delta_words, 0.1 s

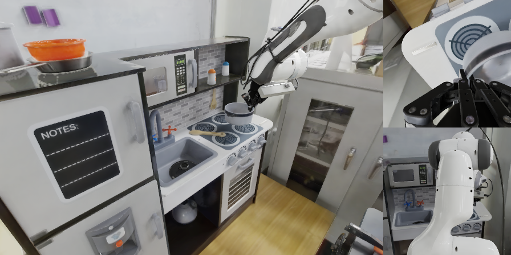R 253 368 821, -10 94 33, -95 0 -30, 6. Camera 458, -1 49 87, 100 3 0

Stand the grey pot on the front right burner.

R right 33 down 17 away 3 tipaway 0 close 6
